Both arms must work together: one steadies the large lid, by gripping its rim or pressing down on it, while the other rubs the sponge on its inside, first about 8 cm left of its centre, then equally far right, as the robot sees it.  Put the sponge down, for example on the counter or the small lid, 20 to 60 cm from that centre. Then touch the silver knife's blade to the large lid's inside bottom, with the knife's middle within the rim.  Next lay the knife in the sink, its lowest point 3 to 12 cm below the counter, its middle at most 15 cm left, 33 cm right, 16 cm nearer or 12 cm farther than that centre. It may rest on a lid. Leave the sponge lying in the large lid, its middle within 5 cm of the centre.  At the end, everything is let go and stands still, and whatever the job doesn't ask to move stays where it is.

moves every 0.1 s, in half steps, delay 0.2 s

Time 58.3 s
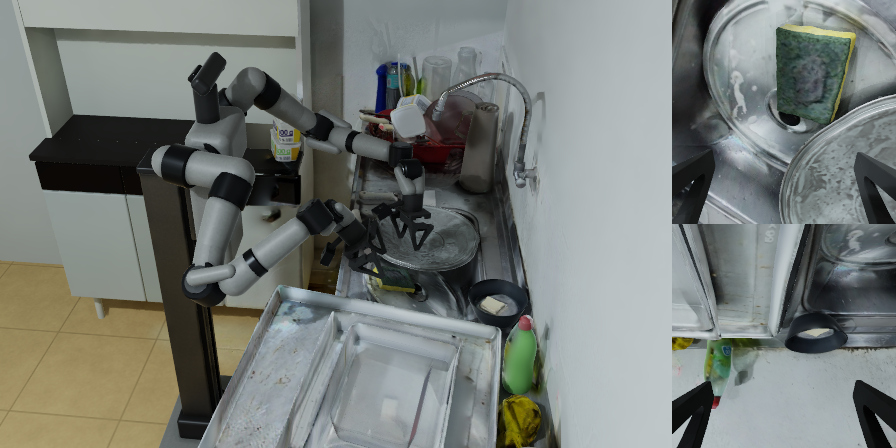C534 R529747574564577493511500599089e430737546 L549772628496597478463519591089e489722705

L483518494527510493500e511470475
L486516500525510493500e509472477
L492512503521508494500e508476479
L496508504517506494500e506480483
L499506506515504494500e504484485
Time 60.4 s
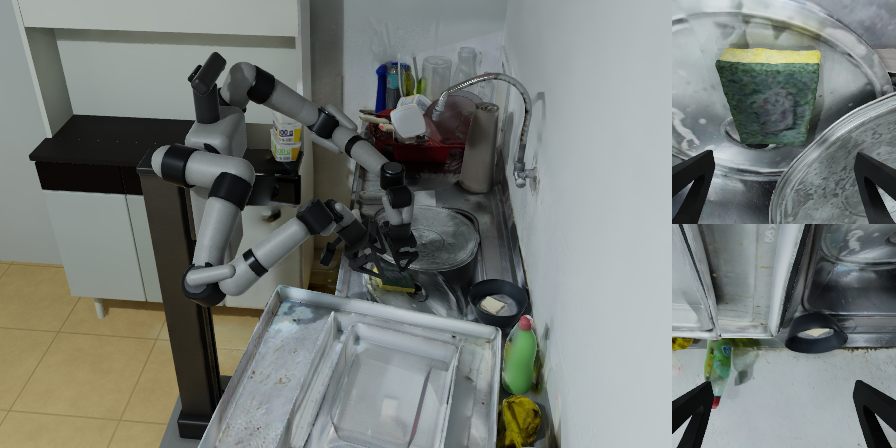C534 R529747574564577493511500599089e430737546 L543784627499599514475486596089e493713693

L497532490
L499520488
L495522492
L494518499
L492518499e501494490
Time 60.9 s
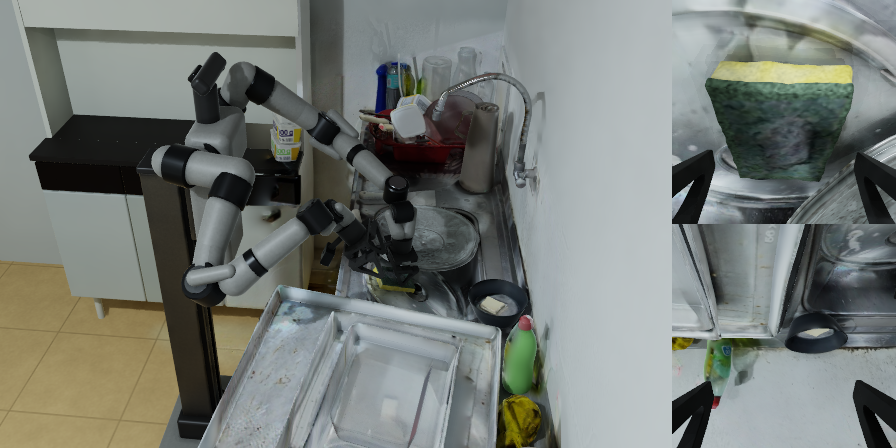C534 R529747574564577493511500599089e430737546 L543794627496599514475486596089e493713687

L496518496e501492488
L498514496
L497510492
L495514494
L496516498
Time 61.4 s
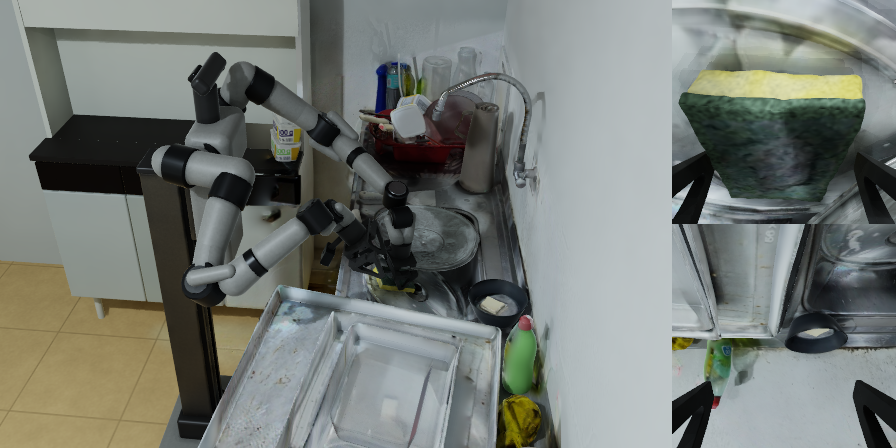C534 R529747574564577493511500599089e430737546 L543799628495599514475485596089e493713685

L494512499498500502460
L493506495496500502460
L495502494496500502460
L495502494496500502460
L495502494498502502460
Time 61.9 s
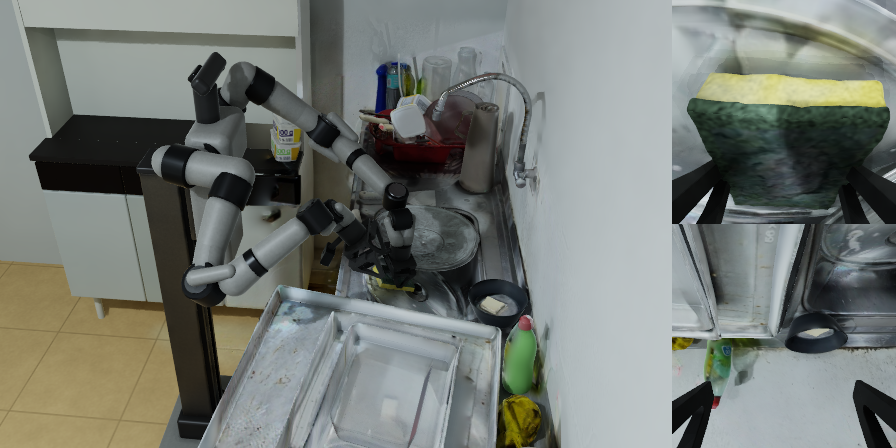C534 R529747574564577493511500599089e430737546 L543800628495599514475486596064e493714685

L496504496498502502460
L495502494
L496502496
hold
hold
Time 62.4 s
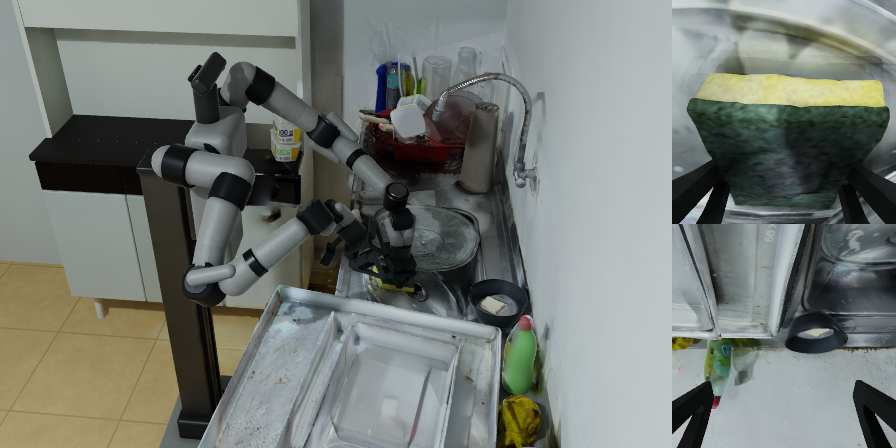C534 R529747574564577493511500599089e430737546 L543800627495599513475486596064e493714685

L493494489
L488488479
L487460475
L490434479
L501438490
R502506518 L515440512503496494490
R502512536500498502500 L517436528506494495490e504440522
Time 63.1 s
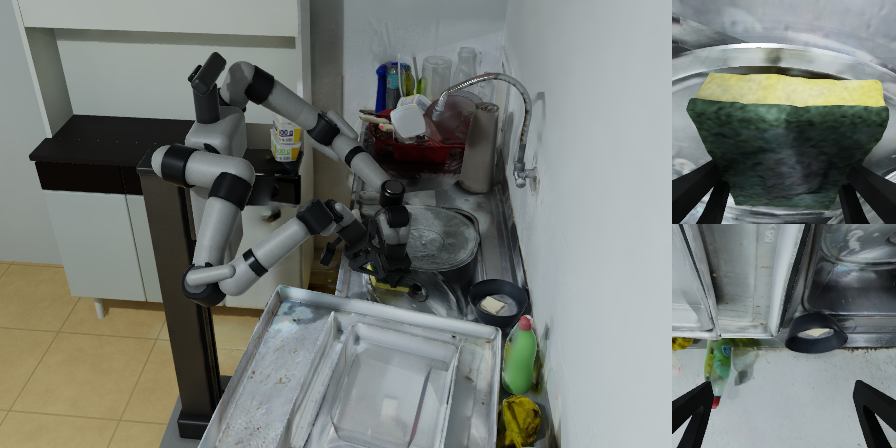C534 R529747574564577493511500599089e430737546 L538793621494599511477488597064e493712686

R503514542 L517426530506496495490e502430520
R508512549500500502500 L533442545505494487490
R509518561 L537470562506492485490
R510518567500500504500 L539492580508490485490
R509516565e527492505 L539498582508490485490
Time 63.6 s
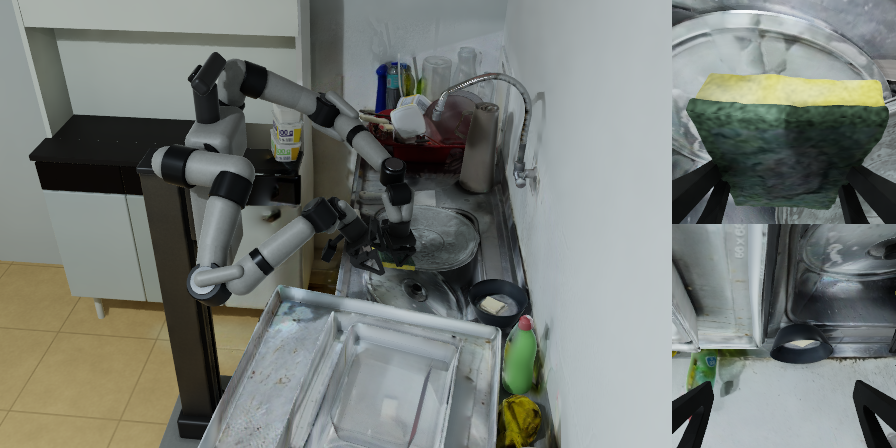C534 R530752584561579494510500599089e433738548 L542779626499599513474487596064e494701691

R511514563502502502500e527488503 L541492576508492483490e491468529
R509516561502500502500 L540492572508492483490e491468523
R506508538 L529492545505494489490
R508508537502502502500 L530492549505494489490
R511518547500502504500e531486509 L535494560506494485490
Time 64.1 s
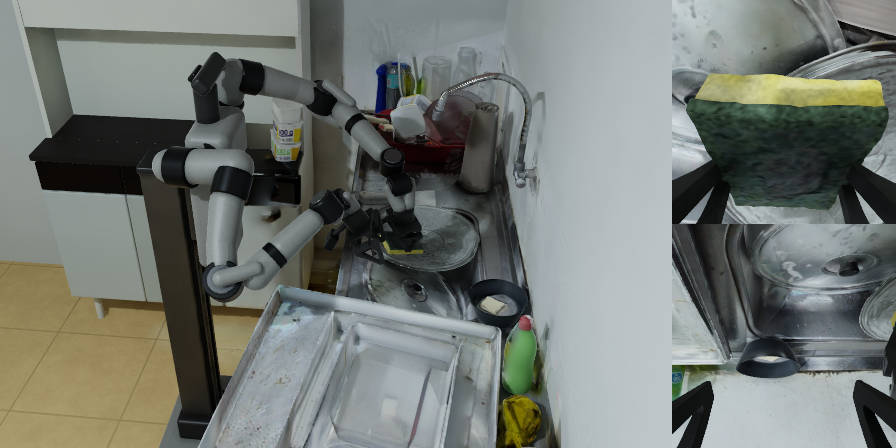C534 R531757602559581496509498600089e440739551 L549781644507598519467484593064e492696699

R508524570e536486512 L541494574508492483490
R510506535 L528494555507492489490
R512508535502502502500 L526494549507494489490
R510518553e534492518 L533492557506494485490
R508522572503500506500e541490524 L538494570508492485490
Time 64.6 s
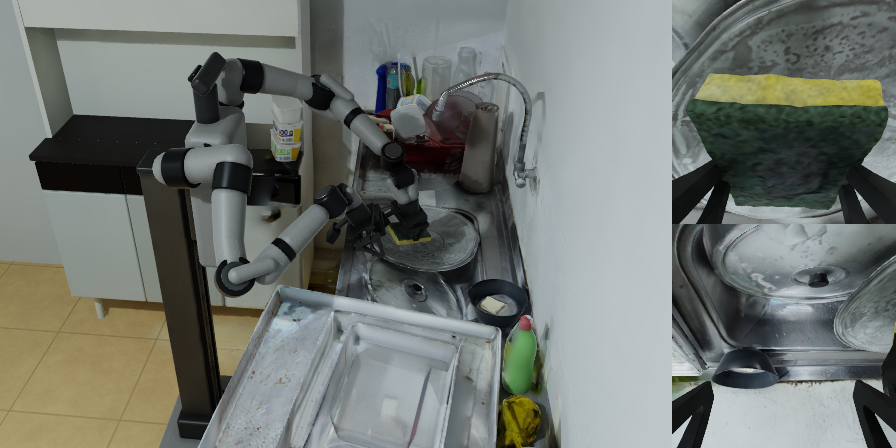C534 R533761613557582496509498600089e445738554 L556781657515596524461484591064e490694704

R510504539 L529494557507492489490
R516504534 L528492553505494489490
R510520549500502502500e531492523 L533494561506494485490
R504526574505500506500e540490530 L538494572508492483490
R512506539 L529492557507492489490
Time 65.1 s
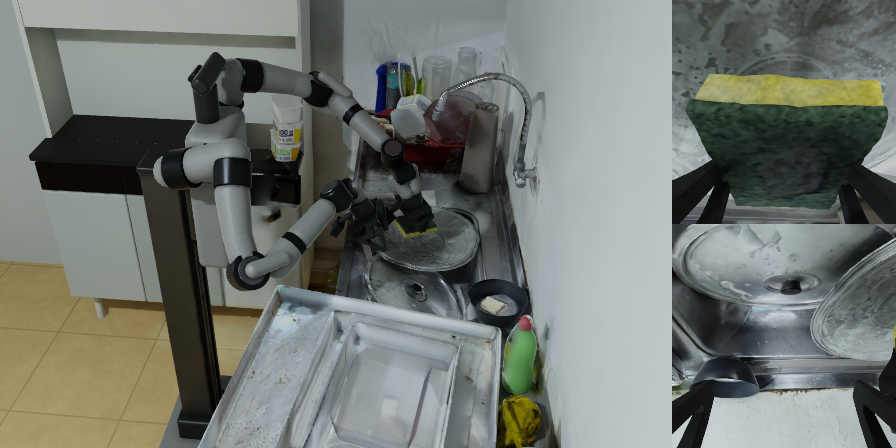C534 R534766626554584497510498599089e453738559 L561782668523593528457484589064e489693707

R515504541502500500500 L528494555507492489490
R510518555502500504500e532494531 L533496561506494485490
R506524574503500506500e539494540 L536498572506492485490
R511506543 L523498558507492491490
R511506543504500500500 L520510552507492491490
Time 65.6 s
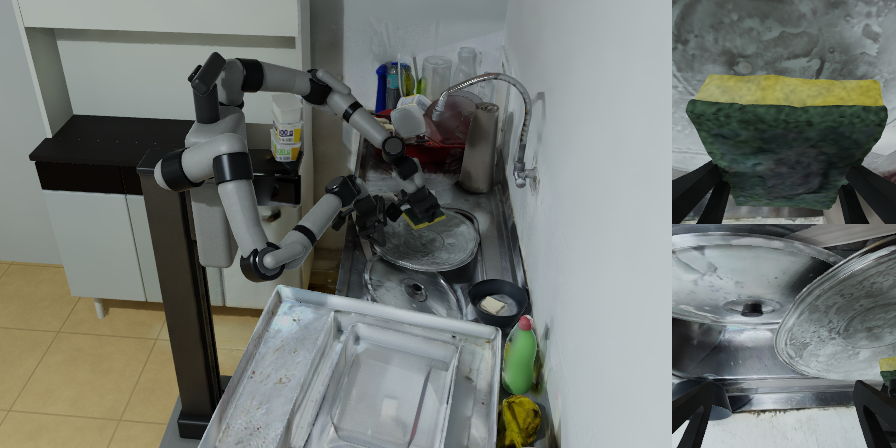C534 R535772640550587498510497599089e460737567 L569781681531589533451485586064e488693710

R508520553502500504500 L524522550505494489490
R506526574505500506500e534494549 L524534556505494489490
R507522576504500504500e536488548 L514538537505496493490
R514516571502500502500 L508538513
R514516573504500504500 L503540492
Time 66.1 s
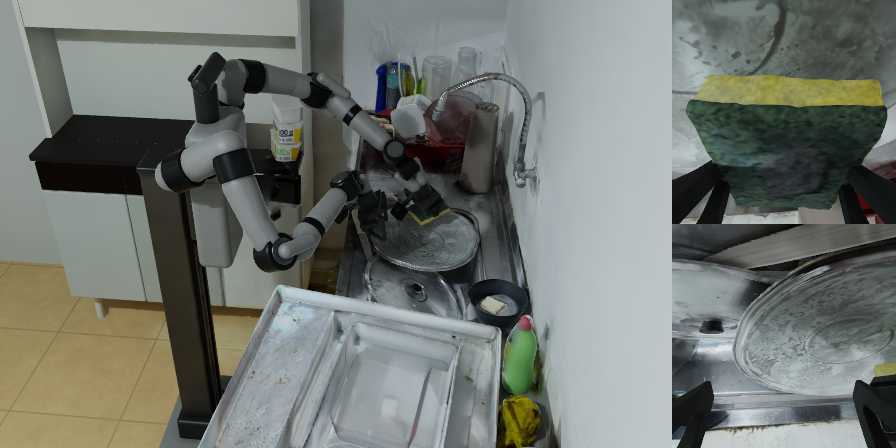C534 R537777654547588499510496599089e467738577 L574787696535585539445484582064e487696711

R507520576504498504500 L503532494
R505524576504498504500 L506522503
R504526574505500506500e523490558 L509516505
R501516546e518484532 L505512506
R503520526 L498510504
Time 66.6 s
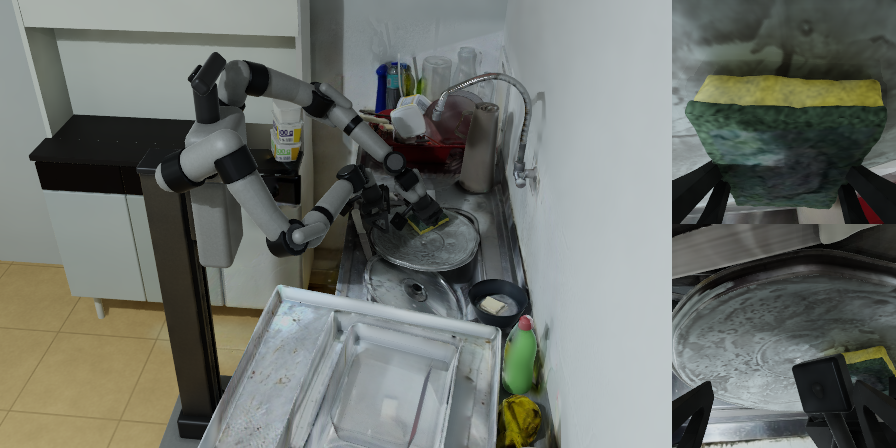C534 R540783671544590500511495599089e473738590 L574795695536585539446485583064e489702708

R506532517 L496508504
R502542514 L496506504
R496538515 L496506504
R498526514 L496506504
R499520512 L496506504
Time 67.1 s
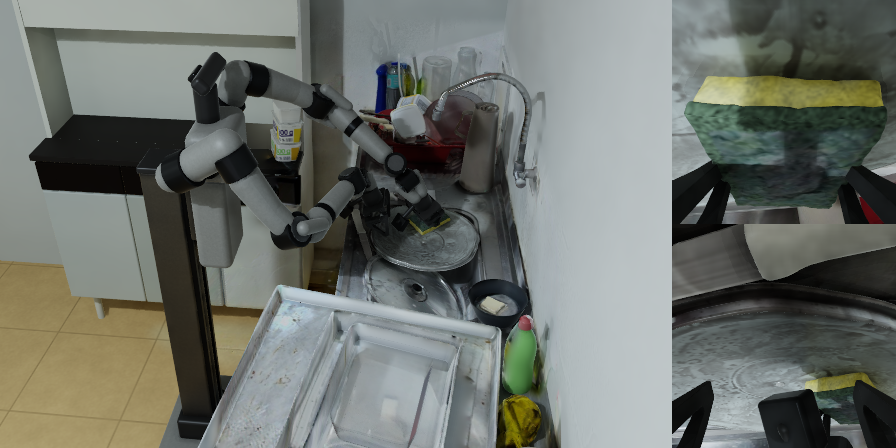C534 R540790676544590500511495599089e474737597 L575796695537584540445485582064e489703708

R499518506 L496506504
R498520504 L496506504
R498520502 L496504504
R496520502 L496504504
R498518504 L496504502
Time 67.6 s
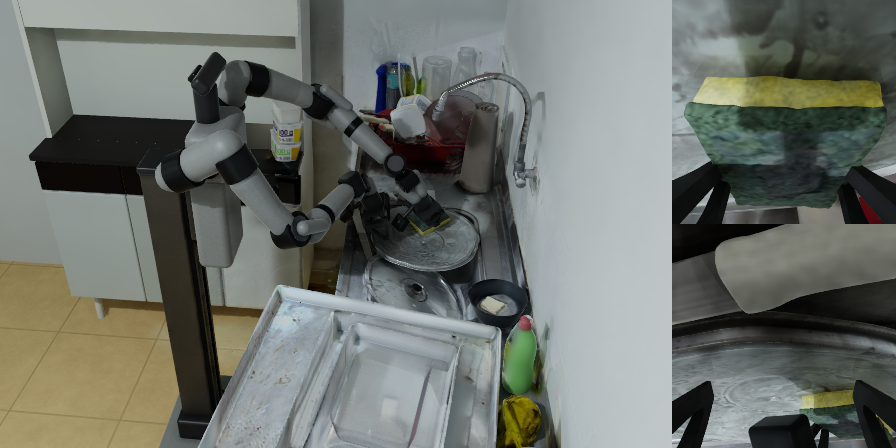C534 R541794678544590500511494599089e474738599 L575796695537584540445485582064e489703708

R498514504 L496504502
R496508502 L496504502
R496508500 L496506502
R496508502 L496506502
R496506504 L496504502
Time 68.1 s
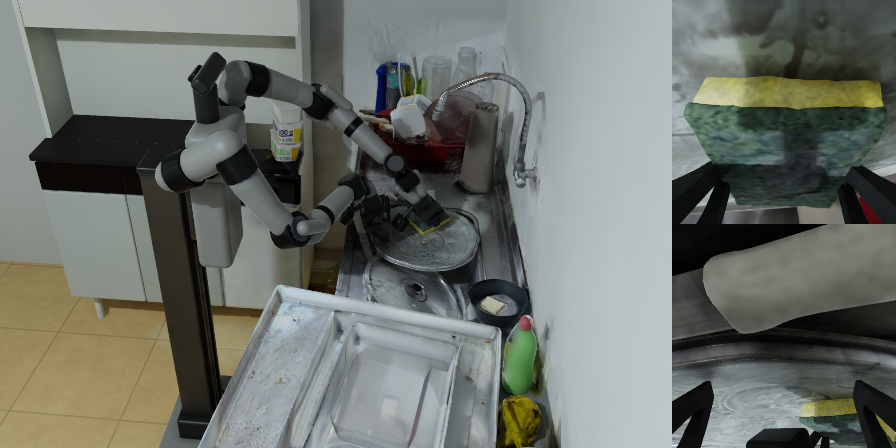C534 R541796678544590501511494599089e474739599 L575796695537584540445485582064e489703707

R496508502 L496504502
R496508500 L496504502
R496508500 L496504502
R494506501 L496504502
R494506501 L496504502
R494504503 L496504502
R494504503 L496504502
R494504503 L496504500
R496504500 L496504500
R496504502 L496504500
R496504500 L496504500
R496504502 L496504500
R496504500 L496504500
R496506500 L517504492498500496490
R496506500 L537504486495502491490
R496508498 L502506498498500498490
R496508498 L455508511503500512490
R496508496 L433508510504498520490
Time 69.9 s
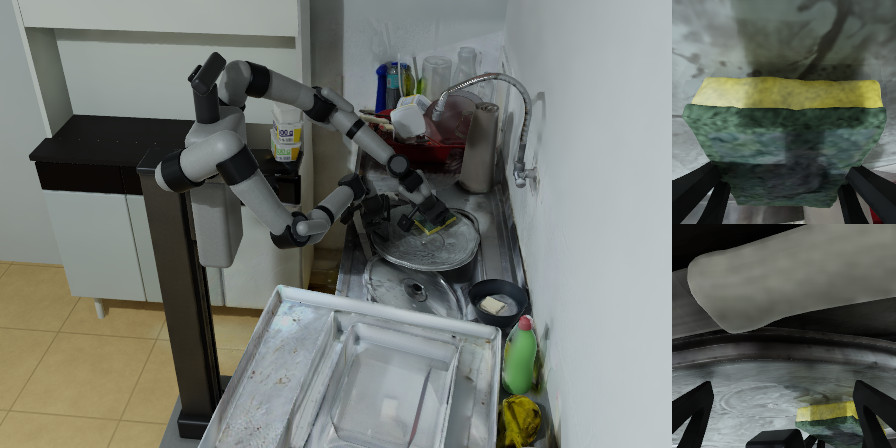C534 R541796679544590502510493599089e474739599 L580795695541583539445489582064e490704706

R496508496 L429508516504496522490
R496508496 L479506514503498508490
R496506496 L529504511501500494490
R498506496 L554502500498500486490
R496508496 L553504490496502486490
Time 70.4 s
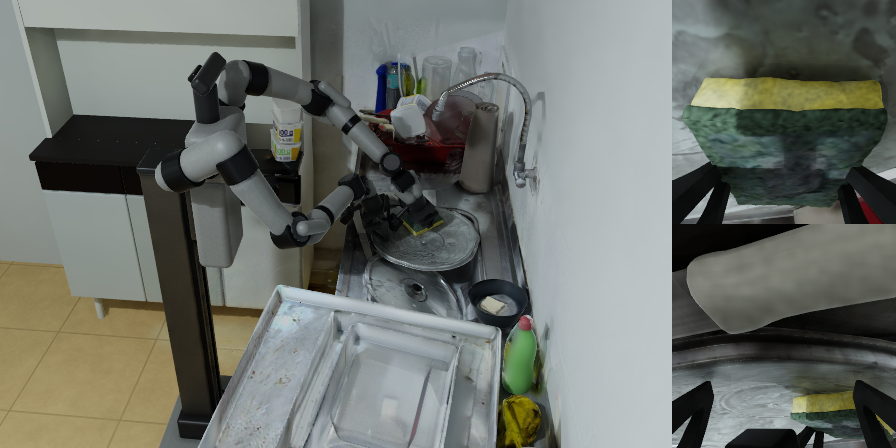C534 R541796679544590502510493599089e474739599 L572796694534585539446484582064e488701710

R498506496 L506506499500500498490
R497508494 L463506512503500510490
R497506494 L437506511504500518490
R499506492 L429506516504496522490
R497506494 L479504512503498508490
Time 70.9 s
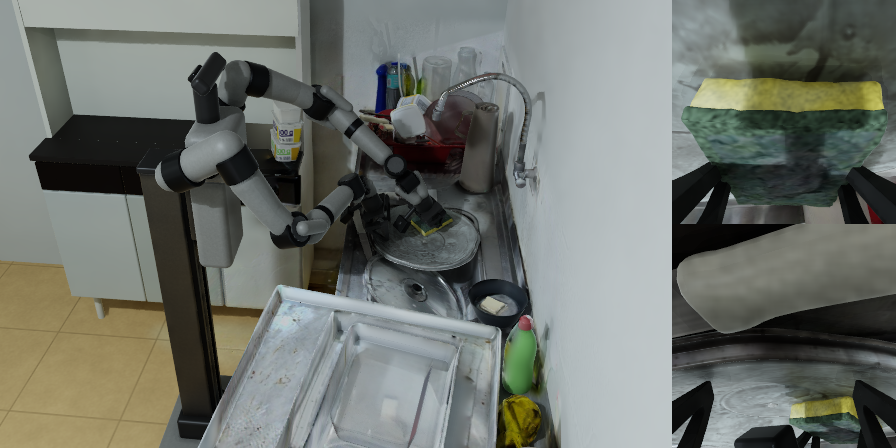C534 R541795680545589502511492599089e474739600 L575796694538584539446486583064e489703707

R499506494 L529502509499500494490
R499506494 L531474509499500492490
R497506494 L509452507
R497506494 L517436486498502500490
R499506494 L538428462492506497490
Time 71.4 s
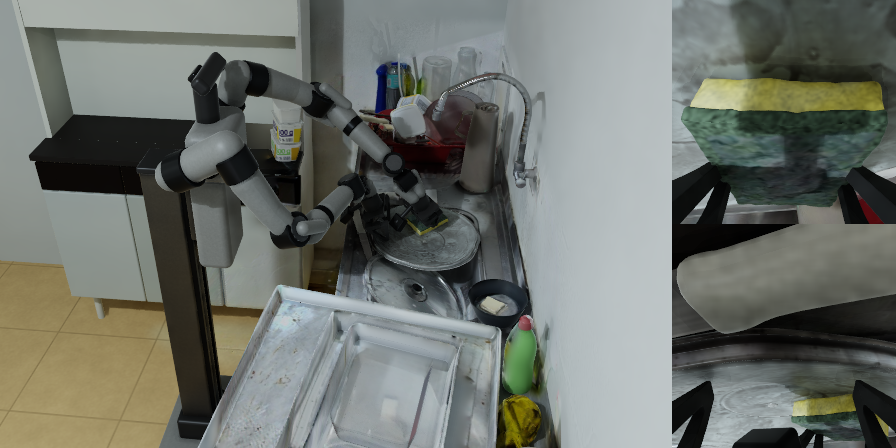C534 R541795680545589502511492599089e474739600 L573795695535585539446485583064e488702709

R497508494 L539434455490506497490
R497506494 L521458437486510500490
R499506494 L506476427484512500490
R499506494 L501482419482514500490
R499506494 L503482437486510500490
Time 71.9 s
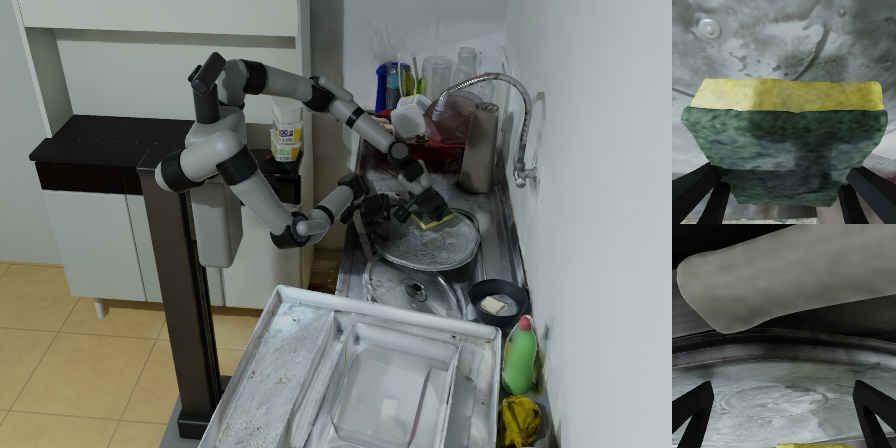C534 R541795680545589502511492599089e474739600 L576787687536588532450489586064e489697708

R499506494 L505482439486508500490
R497506494 L502482429482512500490
R499506494 L499484418480514500490
R499506494 L499486436486510500490
R497506494 L495494438486510500490
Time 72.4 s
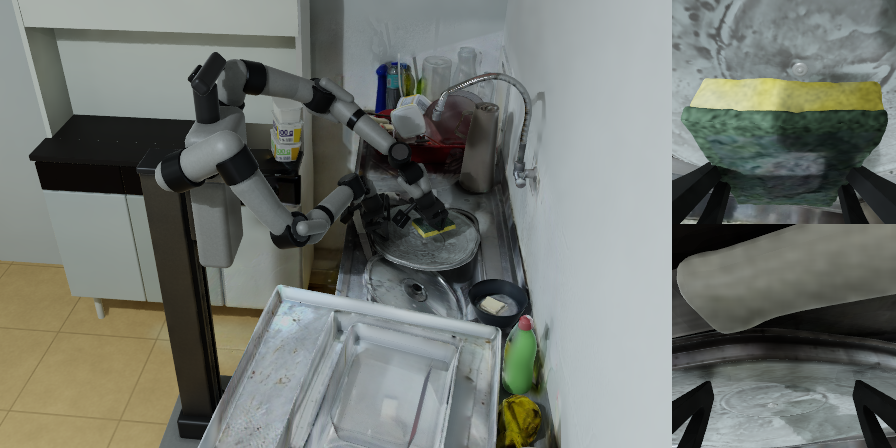C534 R541795680545589502511492599089e474739600 L575786672537592517458500591064e490698706

R497506494 L492502432482512500490
R497506494 L491506437484510502490
R497506494 L483524460492506501490
R499506494 L480538480
R497506494 L489540493
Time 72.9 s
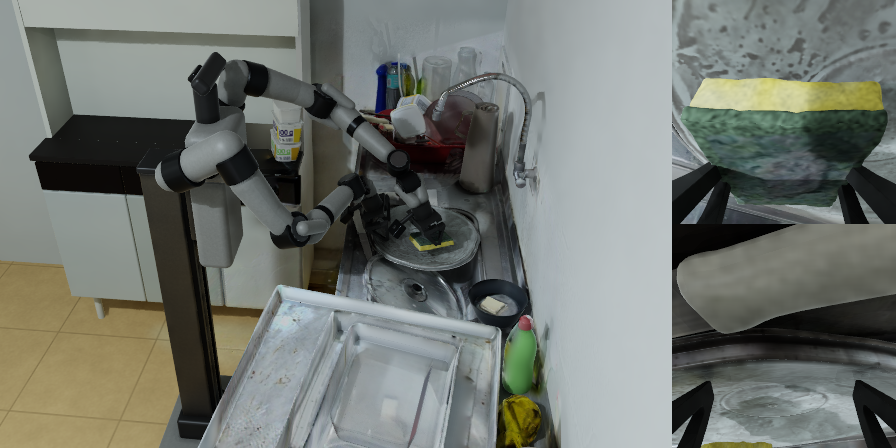C534 R541795680545589502511492599089e474739600 L572790658536593502466511593064e491702704

R497506494 L500534498e500530498
R499506494 L537510504499500490490e503522488
R499506494 L551506506499500488490
R499506494 L507508505502500500490
R497508494 L455508497501500512490
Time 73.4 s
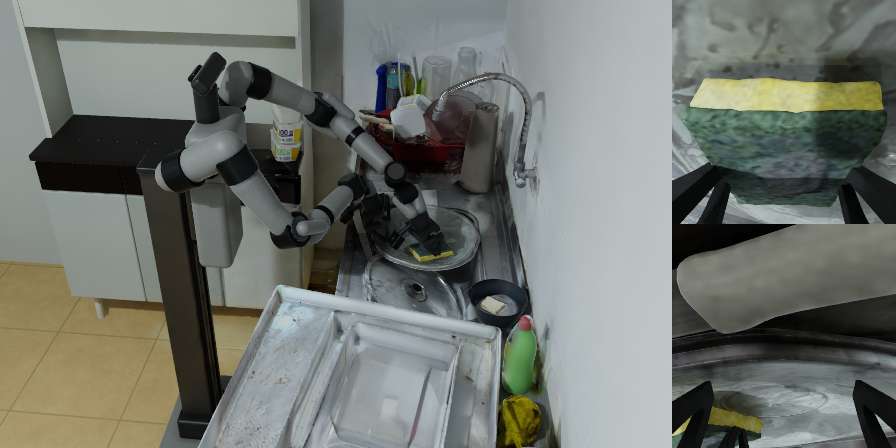C534 R541795680545589502511492599089e474739600 L574797656540592500467515593064e491707703

R497506494 L429506498504502518490
R499506494 L429506512506502519490
R497506494 L478506504503502508490
R497506494 L528506497499502494490
R499506494 L556502498498500486490
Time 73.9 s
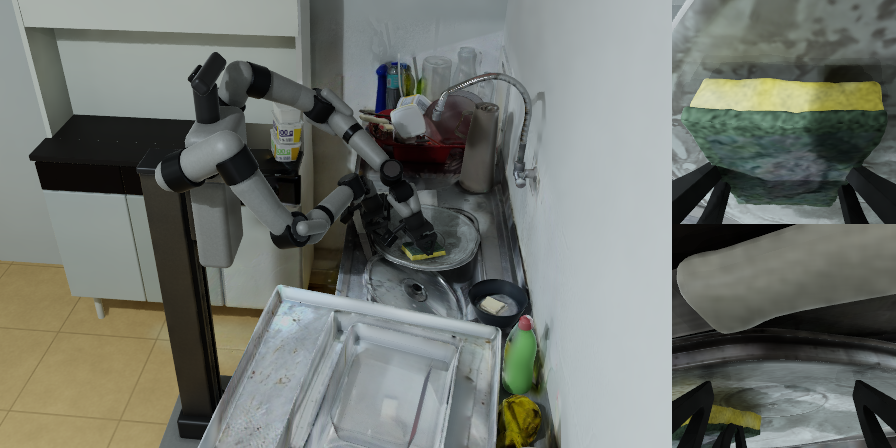C534 R541795680545589502511492599089e474739600 L566797657534594501466511593064e490706706

R497506494 L557506502498500486490
R497508494 L506506499500500500490
R499506494 L455508495501500512490
R497508494 L431504496504502518490
R497508494 L430506508506502519490
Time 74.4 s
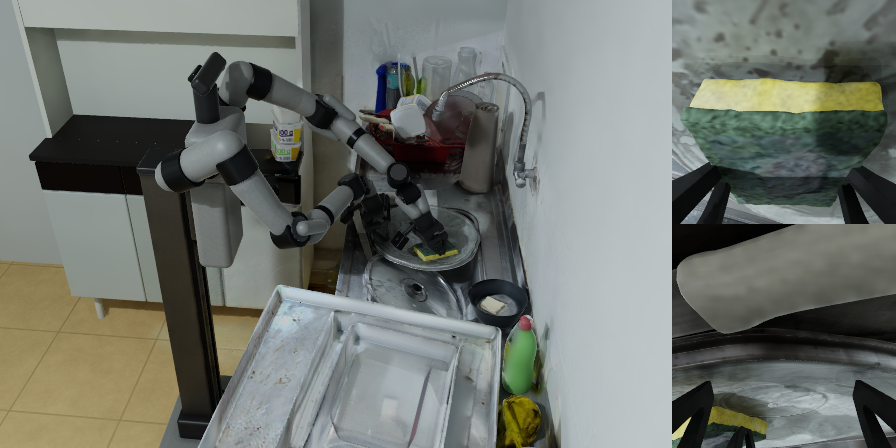C534 R541795680545589502511492599089e474739600 L574797657541591500466515593064e491708702

R499506494 L478506502503502508490
R499506494 L526506497499502494490
R497506494 L530504495499502492490
R499506494 L509488495
R499506494 L506472497
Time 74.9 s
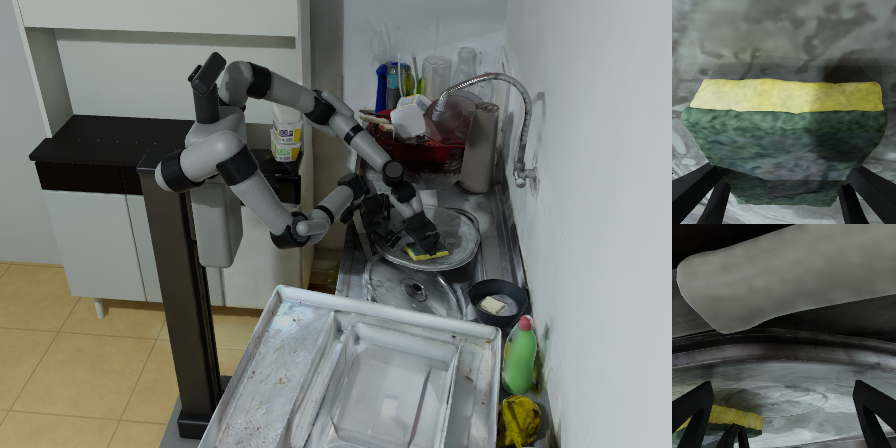C534 R541795680545589502511492599089e474739600 L569797657536593501466512593064e490706705

R499506494 L506470497
R497506494 L507464493
R497506494 L512460497
R497506494 L516458500
R497506494 L514462500
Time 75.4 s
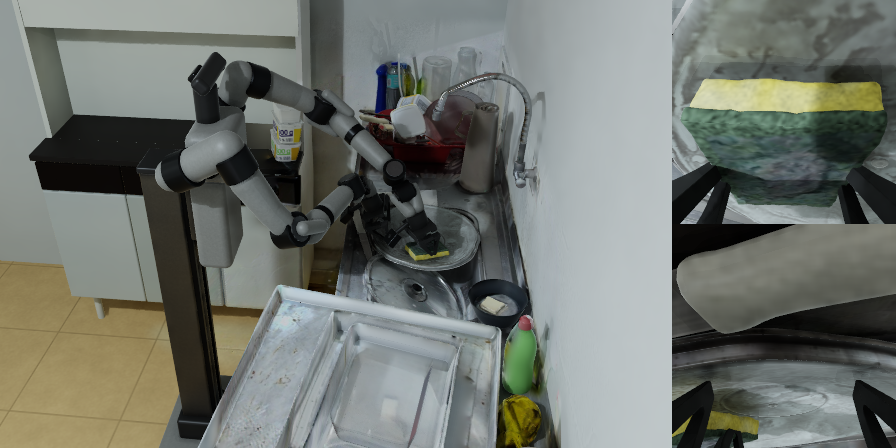C534 R541795680545589502511492599089e474739600 L569795655536593500467512594064e490705705

R497506494 L512464499
R497506494 L512464497
R499506494 L514464498
R497506494 L514464498
R497506494 L512468497
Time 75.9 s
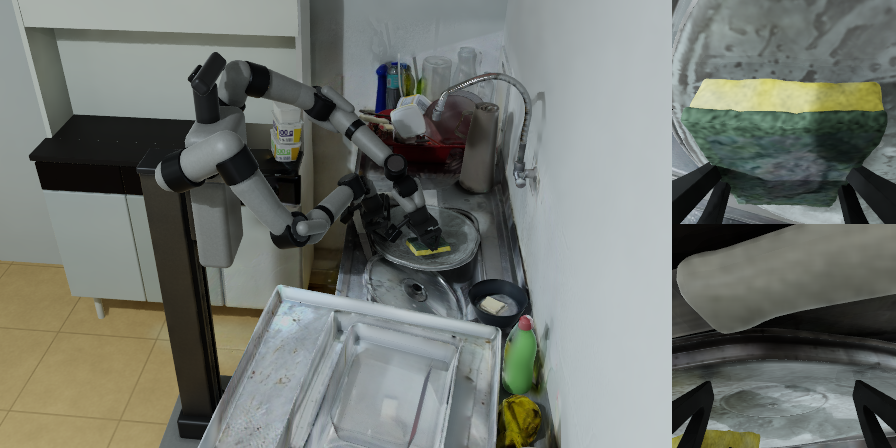C534 R541795680545589502511492599089e474739600 L570792656535594501467512594064e490703705

R499506494 L512474497
R499506494e504492496 L510478497
R497506494 L510478499
R497508492 L510478499
R499506494 L510478499
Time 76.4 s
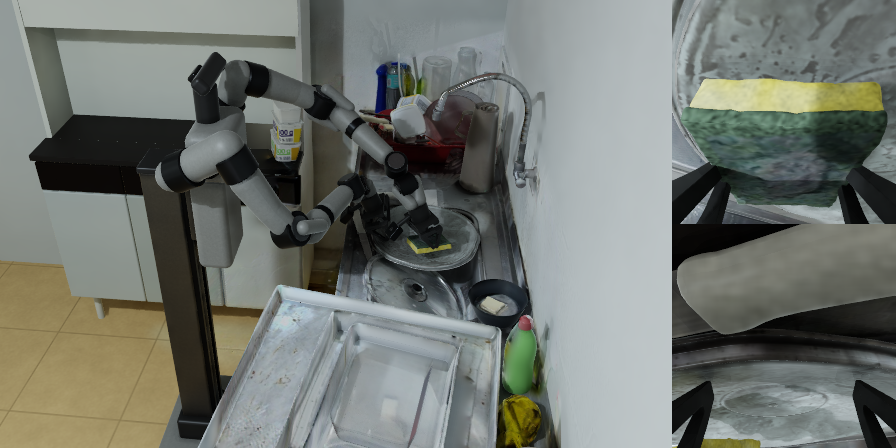C534 R541795679545589502511492599089e474739600 L570790656535594501468512594064e490702705

R499506494 L510482497
R499506494 L504492498
R499506492
R499506492
R499506494
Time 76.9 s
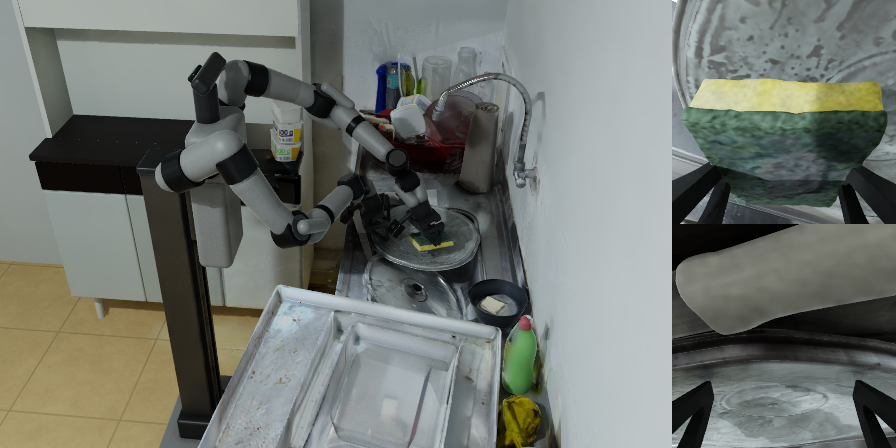C534 R541795679545589502511492599089e474738599 L571787655536593501468512594064e490701706

R497506494
R499506494
R499492494 L503496526502494500490
R501480492 L508492553504488502490
R496456496500504504460 L515488579506484501490
R496434500500508500460 L514490587506482499490
R497418508502510498471 L513488583506482499490
R499436512502518498491 L513488581506482501490
R503460512502524498500 L513490577506482501490
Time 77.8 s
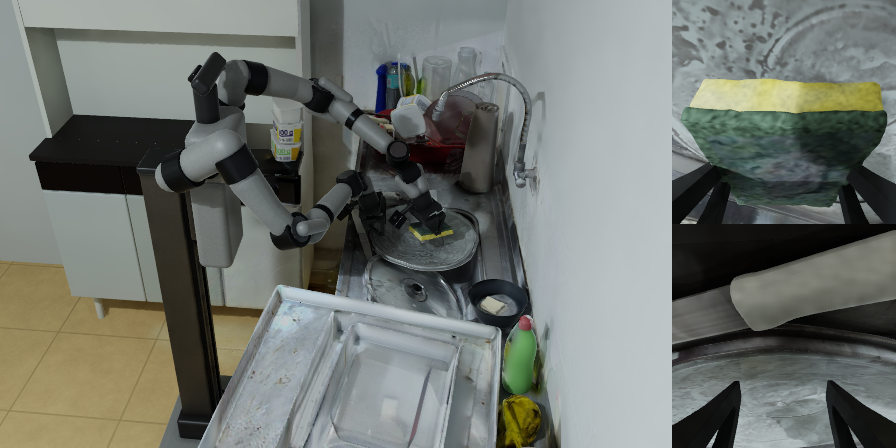C534 R537791678540592499514495599049e474738598 L573786669535594507459509591064e489699710

R498474514502526500500e508488517 L513488577506484499490
R494478515502526500500e510484517 L509490583506484499490
R499474512502526498500 L509490583504484502490
R502470514502526498500 L507490582504486502490
R498474516502524500500 L503492580504488500490
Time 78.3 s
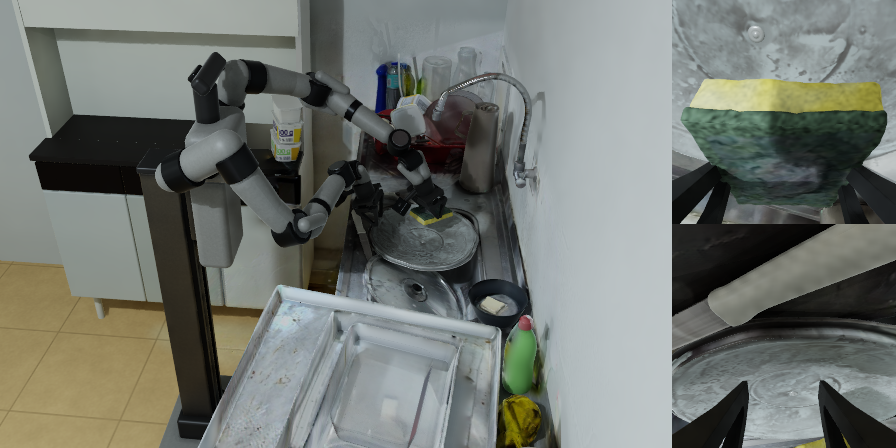C534 R534787680537592492535494594044e474738601 L575783687532593516447504585064e486696714

R494480517502524500500e513478523 L497494579504490500490
R497478512502526500500e519470522 L497496581504490500490
R499472512500524500500 L495496581502492500490
R500470516502526500500 L491498580502494500490
R494474519502524500500 L489500580
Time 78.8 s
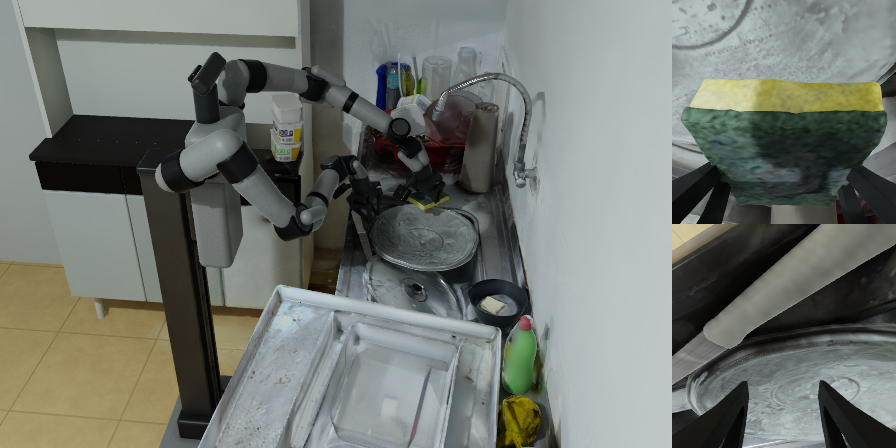C534 R531787683532593485555494583044e476735606 L574782706529593522439500580064e484694719

R498472516502524498500 L485502580
R500470516502524498500e522438534 L481504581502498500490
R496472519502524500500e518440538 L481506583
R498470520502524498500 L479508581
R497470525504524498500 L475512581
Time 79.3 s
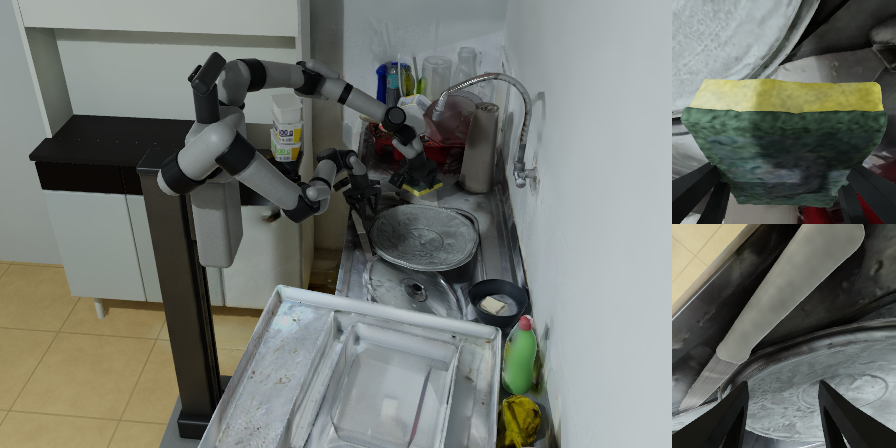C534 R527786684526594479572496569044e479727612 L572781721529593523438501578064e480692724

R489476523502522502500 L477508579
R490476521502522502500 L477508579
R492474521502524502500 L477508579
R488476521502524502500 L477510579
R489476523502522500500 L479528565
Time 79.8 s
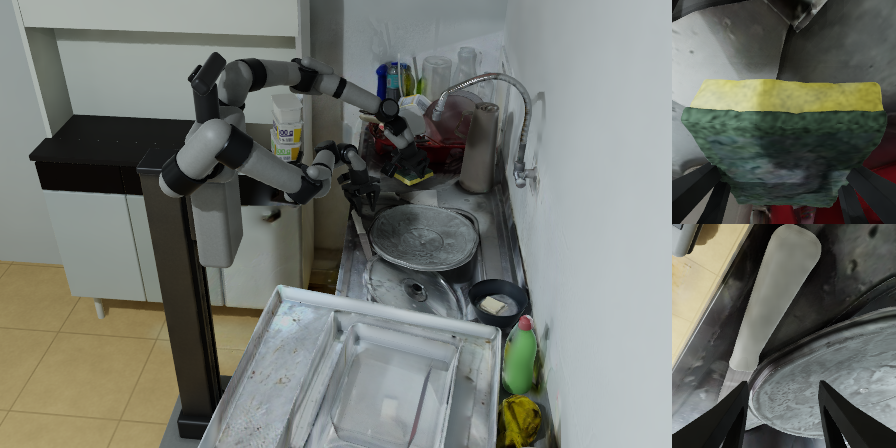C534 R525785687518595475587497549044e481718622 L566782741529593523438500578064e477692728

R489478523502520500500 L485540546
R490480521502516502500 L485546530
R492480517502512502500 L490540515
R494482515502508500500 L493528511
R494482515502510500500e495468525 L497524506
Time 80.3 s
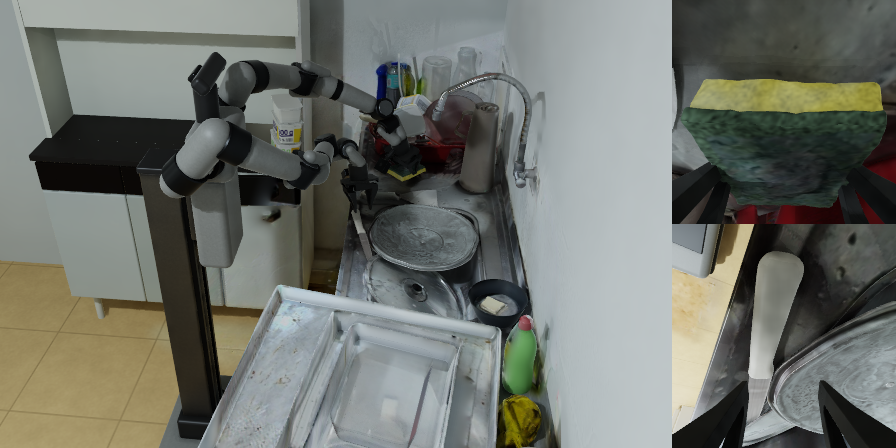C534 R522784689511595472595498532044e479713631 L562788755529592524437500577064e476695729

R492484515502512502500e493464529 L498522504
R500478518504510496500 L498524498
R496478521504508498500 L498524498
R494484519502510500500 L498522502
R494486515502510500500e489474527 L498520502
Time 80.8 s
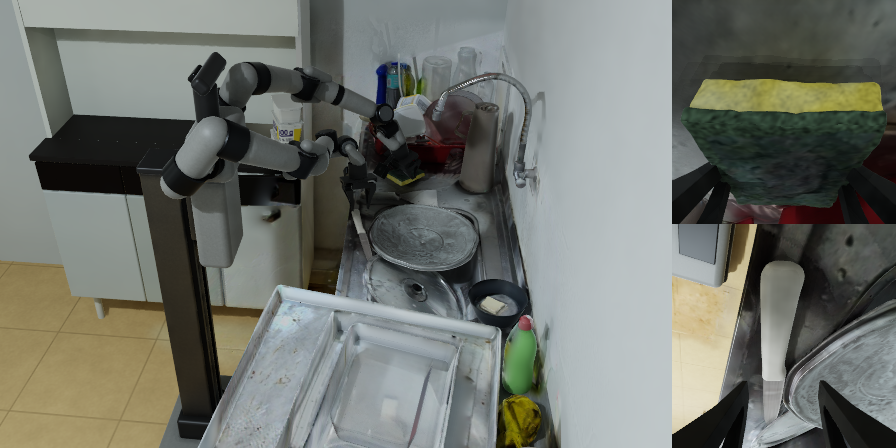C534 R521783690507596472598500522044e478709635 L562792756529593524437500578064e478699728

R490488517502506502500e491472523 L498516502
R504480516 L498510502
R504482514 L498506504
R499486512 L498506504
R501486512 L498506504
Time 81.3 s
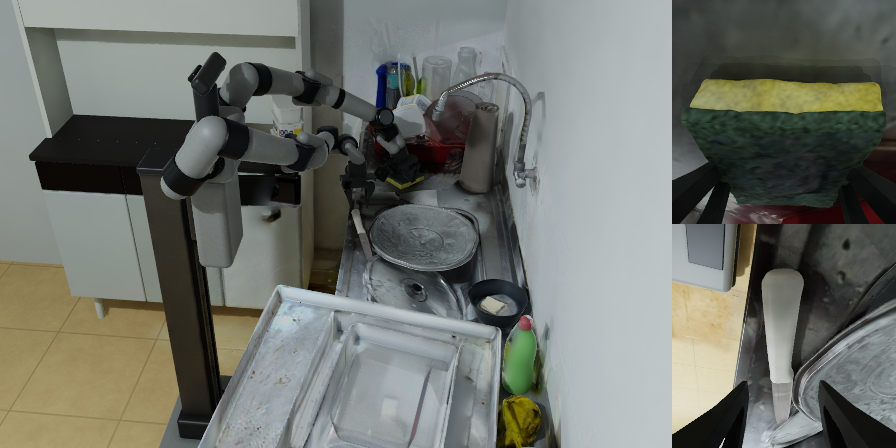C534 R519783691504596472599501515044e476706639 L562795755529593524437500578064e479700727

R499490508 L498504502
R499492508 L498504502
R498496504 L498504502
hold
hold
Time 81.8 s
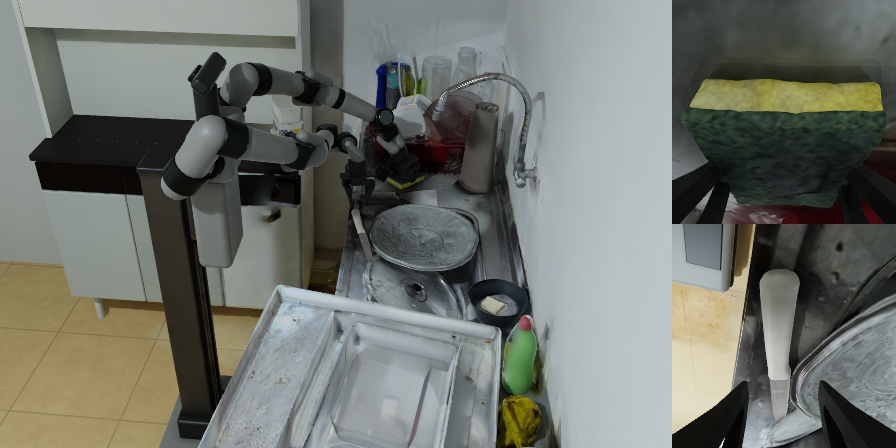C534 R520781692505596472599500516044e476706640 L562795756529593524437500578064e479701727

hold
hold
R498524500 L500502502500498500527
R496544500 L500500500500498500527
R494542499 L498502500500500500523
R496534498 L502498500500500500505
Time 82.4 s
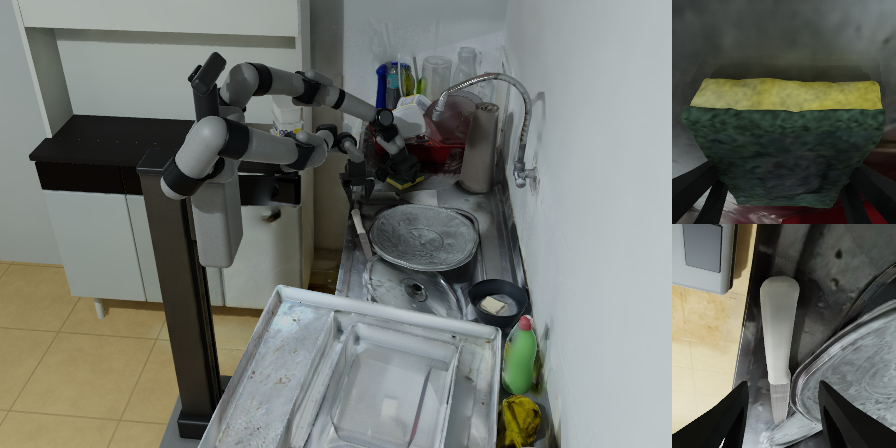C534 R519783693505596473599499516044e476707640 L562796756529593524437500578076e479701727

R498532498
R494532499
R494520499
R496516498
R498516498
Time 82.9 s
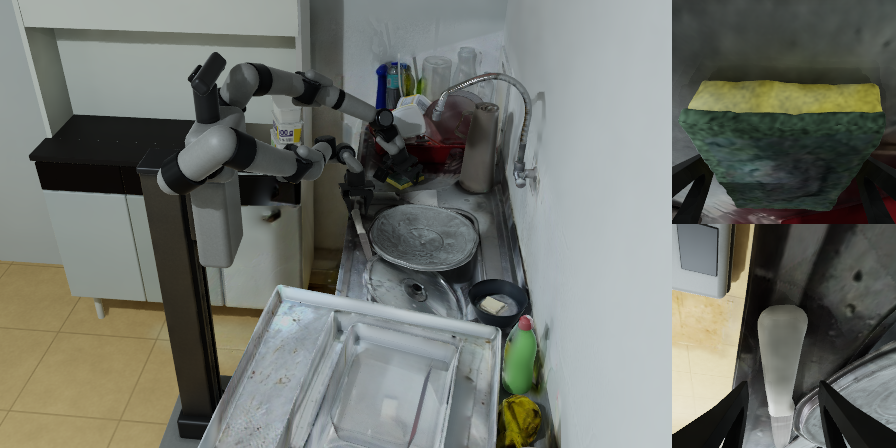C534 R519791692506596473599499515044e474715640 L562796756529593524437500577089e479701727

R496520498
R496518498
R494520499
R496518498
R496512496498500502460
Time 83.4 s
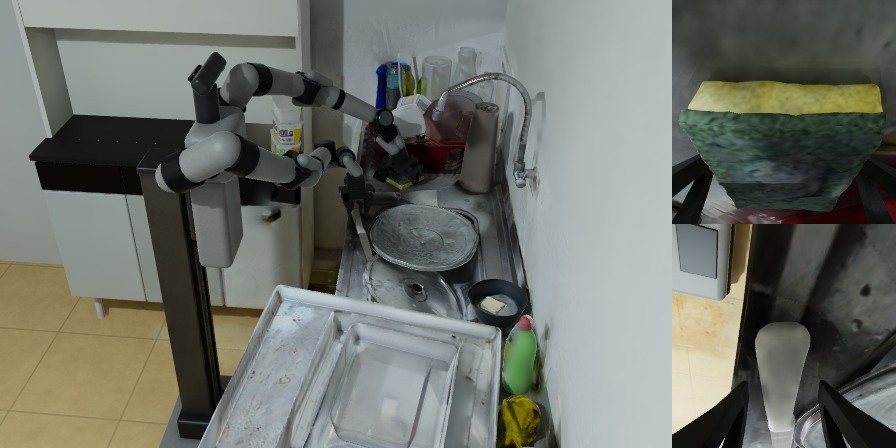C534 R519794693506596473599498515044e473720640 L562796756529593524437500577089e479701727

R494508497498500502460
R498506496498500502470
R498504496498500502476
R498504496498500502476
R498504496498500502476
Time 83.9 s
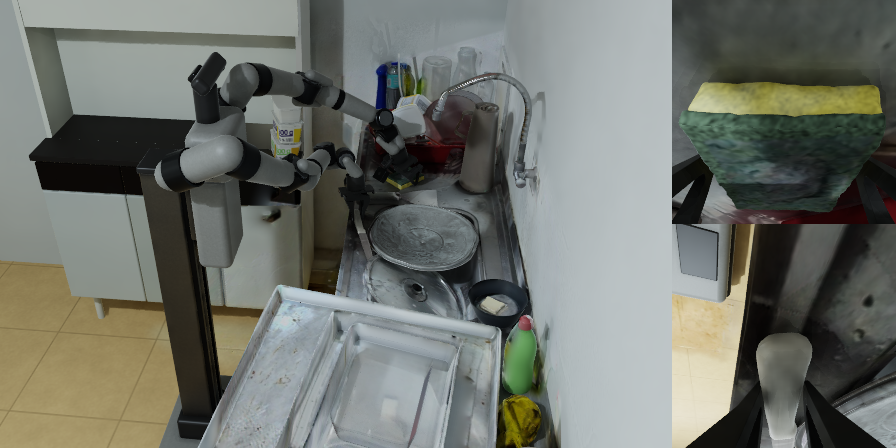C534 R519795693506596473599498515025e472722640 L562796756529593524437500577089e479701727

R498504496
R498504496
R498504496
R498504496
R498504498
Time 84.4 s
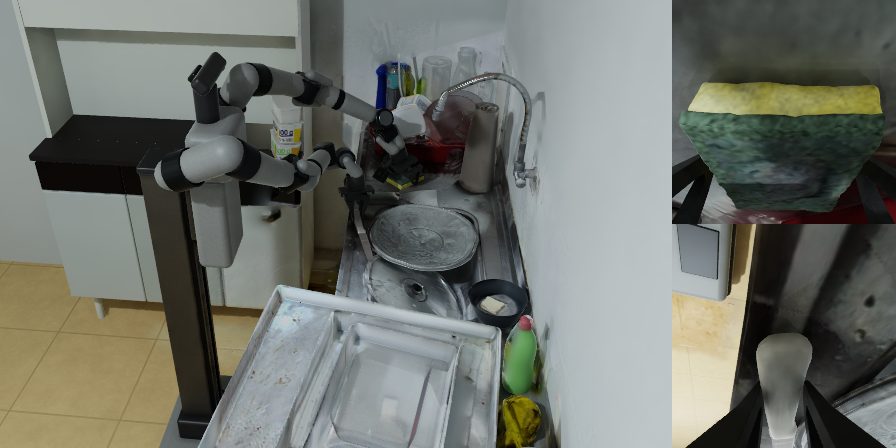C534 R519795693505596473599499516025e472722640 L562796756529593524437500577089e479701727

R498504498
R498504498
Re502492500
Re502492500
R500504498
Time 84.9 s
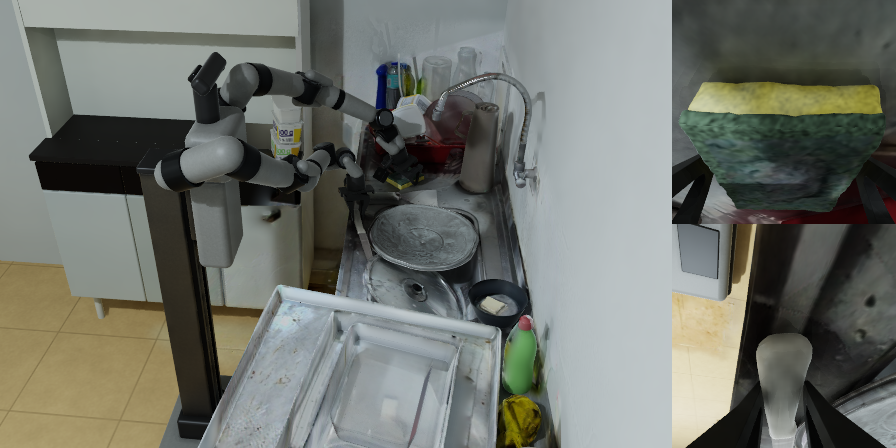C534 R519795693505596473599499516025e472723640 L562796756529593524437500577089e479701727

hold
Re502492500
Re504492500
Re504490500
R486500500 L493478495
R472496501 L487458489
R464470500 L487424487
R466444500 L483404496
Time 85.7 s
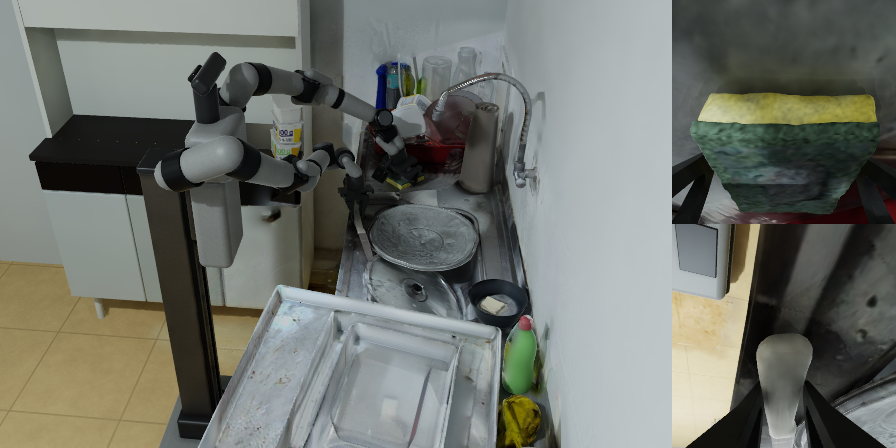C534 R518795693506596472599498516025e473722640 L560795753527593523438499578089e477699728

R498422500502488498490 L492432503
R525410505506474495490 L501472508
R519440506506480495490 L497500506
R520472498504478498490 L496506500
R520486500506468501490e516478466 L496506502
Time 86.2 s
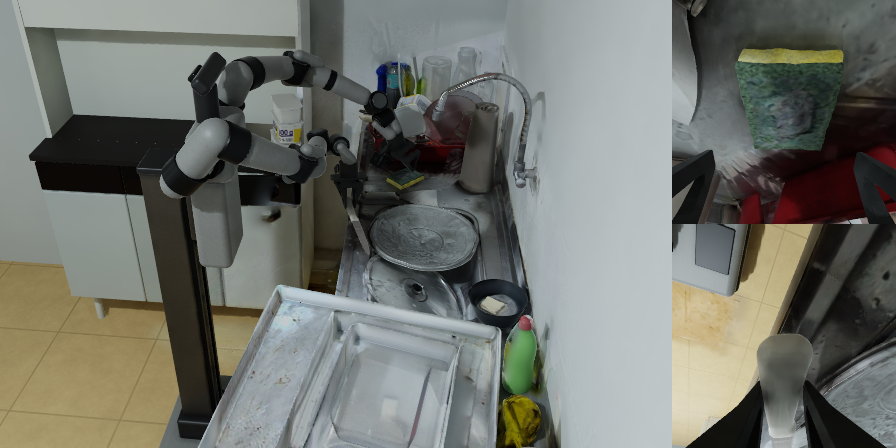C534 R513782693504597475597502524025e478711633 L558780752530593524437500578089e471688733

R527478503508464501490e518470462 L496506502
R529474505508462497490 L498504500
R525476509510462499490
R521480506510462501490
R525480503510464501490e511466471
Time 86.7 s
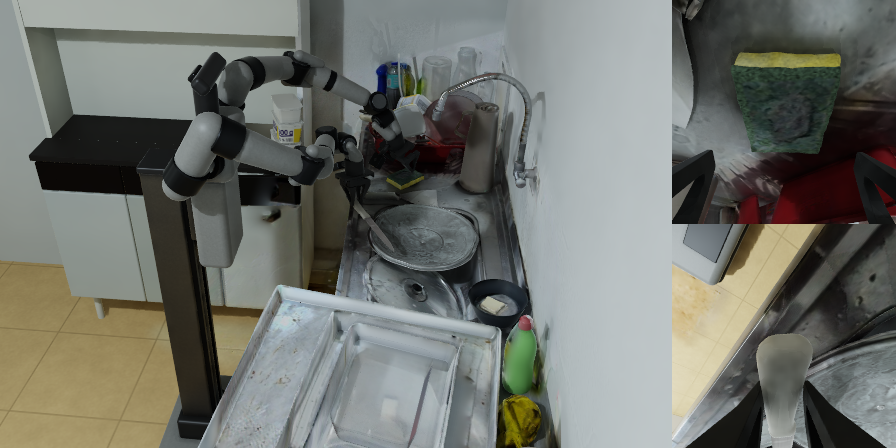C534 R517780692505598481587505550025e482707624 L558781752529593524437500578089e471688733

R523480505510464501490e507460477
R527474507510462497490
R525476509510462499490
R521482506508464503490
R521480510510464503490
